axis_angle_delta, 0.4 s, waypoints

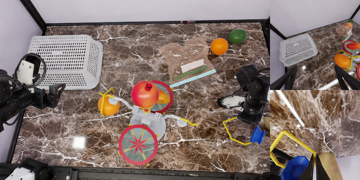R 234 -356 66, -9 -17 -98, 89 -46 -1, 6. L 269 313 291, 76 -28 -59, -35 -94 0, 93. Camera -6 -5 850, 41 8 -91, 4 -100 -7

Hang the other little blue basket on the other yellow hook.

right position: 0.7 6.0 3.0; rotation: 0.89 -0.34 -0.32 34.4; gripper: 0.0
left position: 0.1 -0.1 0.0; rotation: -0.06 0.65 0.75 0.6; gripper: 9.4
